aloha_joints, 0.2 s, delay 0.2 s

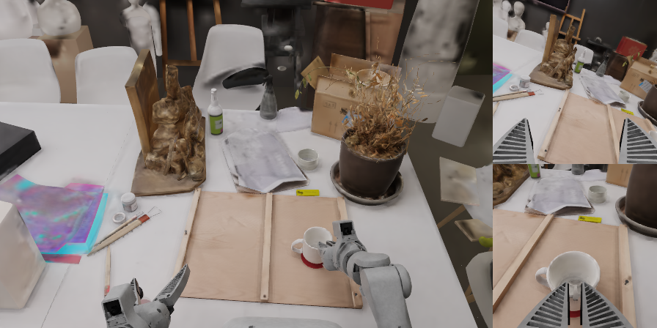R joints -72 -7 -5 -124 3 -71 7, 596 -170 122, 74 15 -66, 21 -98 0, 15. L joints 140 -18 -9 -168 -17 32 -12, 362 245 283, 94 -4 -34, 9 -94 33, 119. Camera -173 28 1082, 76 3 -65, 4 -100 0
[2.443, -0.306, -0.161, -2.924, -0.304, 0.555, -0.215, 0.99, -1.262, -0.129, -0.093, -2.160, 0.053, -1.244, 0.121, 0.13]

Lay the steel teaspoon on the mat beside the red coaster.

[2.443, -0.306, -0.161, -2.924, -0.304, 0.555, -0.215, 0.99, -1.258, -0.130, -0.094, -2.151, 0.053, -1.248, 0.121, 0.03]
